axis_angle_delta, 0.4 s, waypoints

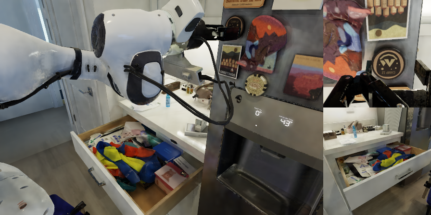R 463 -357 546, 90 -44 -1, 44 90 0, 68. Camera -82 -460 581, 79 43 -45, 48 -88 0

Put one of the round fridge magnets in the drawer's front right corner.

position: 2.3 -1.5 0.9; rotation: -0.47 -0.47 -0.75 1.2; gripper: 6.8
